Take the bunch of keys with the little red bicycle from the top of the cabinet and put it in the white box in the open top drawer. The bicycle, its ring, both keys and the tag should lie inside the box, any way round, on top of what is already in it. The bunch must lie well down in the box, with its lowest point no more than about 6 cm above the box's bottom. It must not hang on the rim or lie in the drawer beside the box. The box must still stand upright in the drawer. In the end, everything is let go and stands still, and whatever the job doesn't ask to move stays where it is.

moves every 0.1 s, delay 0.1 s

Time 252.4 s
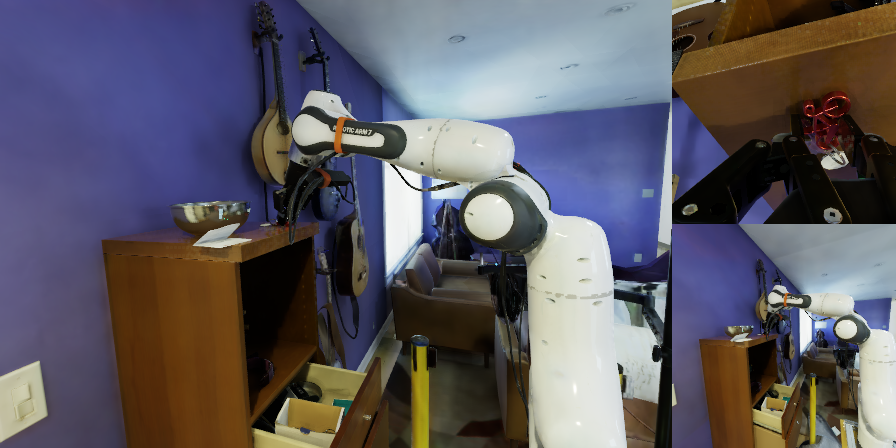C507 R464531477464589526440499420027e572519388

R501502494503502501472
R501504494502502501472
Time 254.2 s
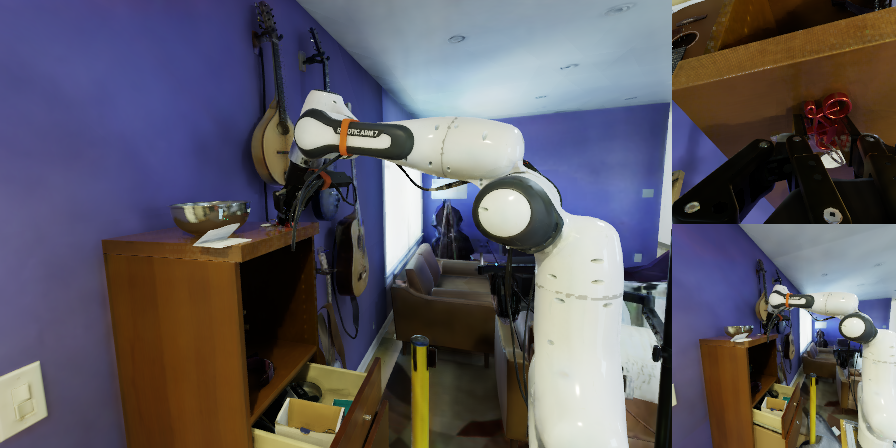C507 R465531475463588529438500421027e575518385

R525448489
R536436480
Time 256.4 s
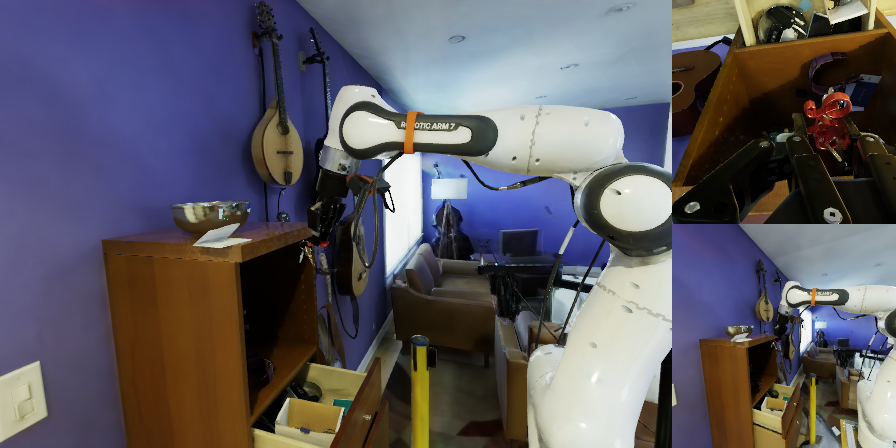C507 R488542443471594519450502413027e605517370

R499524488500492501490
R499525488500492501490
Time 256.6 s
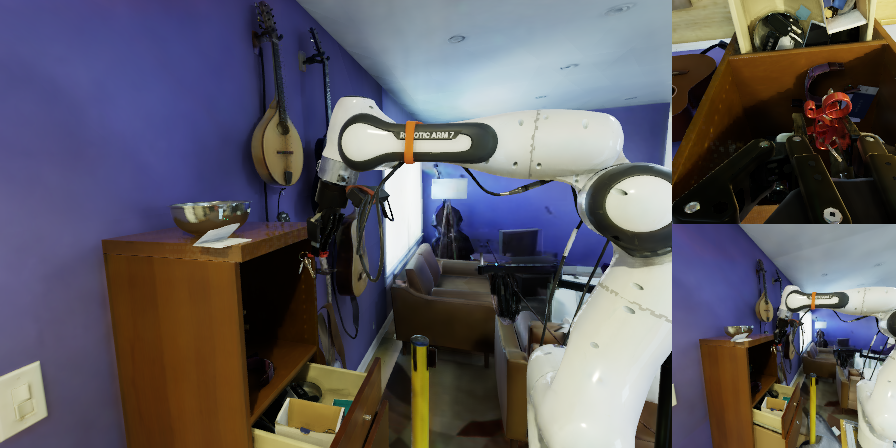C507 R488549442472594517452502412027e606517370

R498527487500491501490
R497532486500490500490
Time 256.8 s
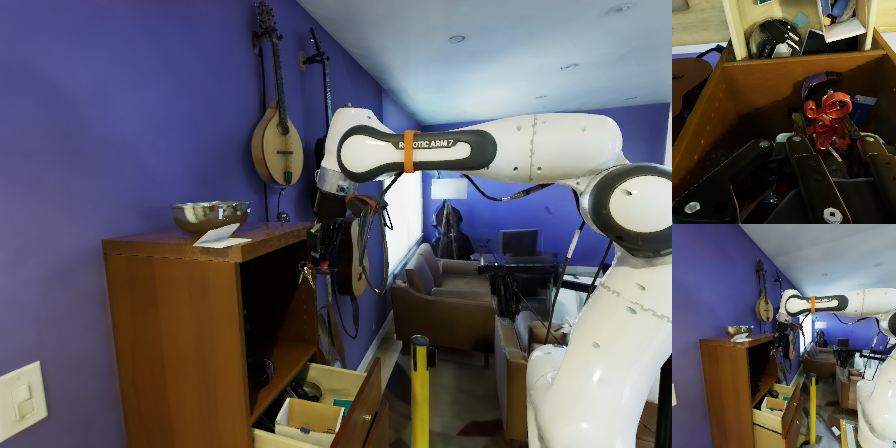C507 R488554440473595516455503411027e606517370

R498523488500492501490
R497524488499492501490
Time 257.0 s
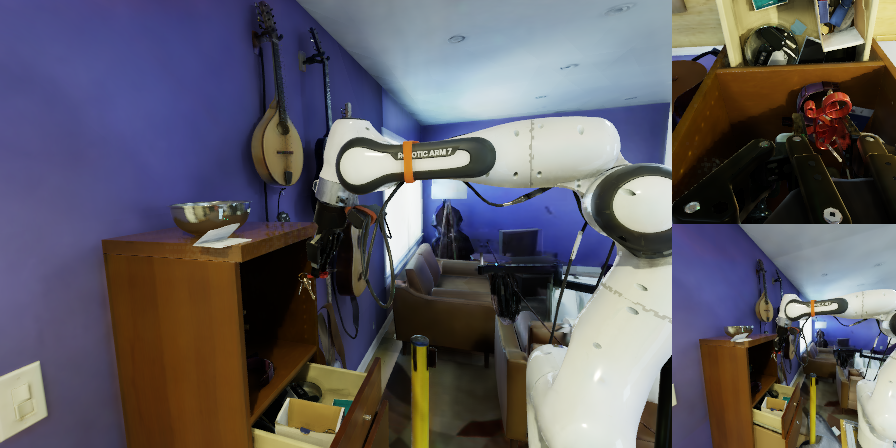C507 R487561439475596515458503410027e607517369

R497526487499491501490
R496531486499490501490
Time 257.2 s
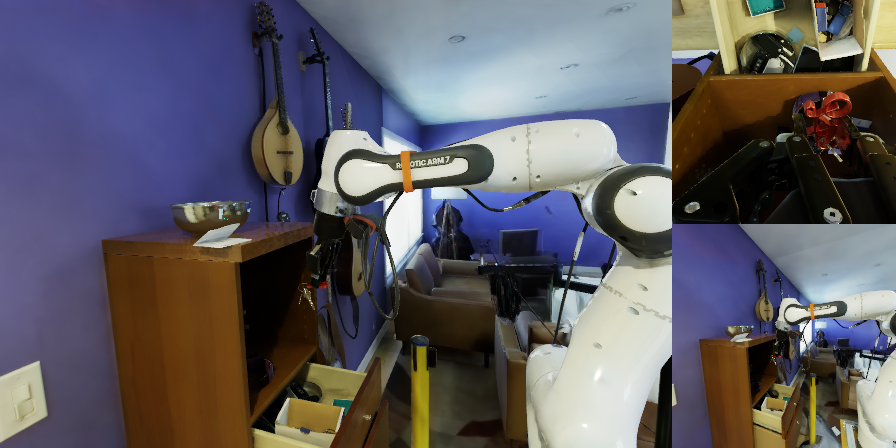C507 R487566437476596514460503408027e607517370

R496522488499492502490
R495523487499492502490
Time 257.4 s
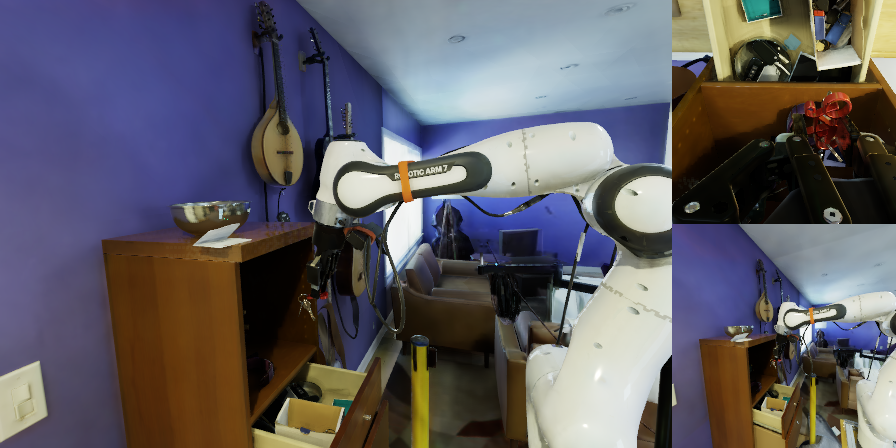C507 R487572436477597513463504407027e607517370

R495525487498492502490
R494530486498491501490
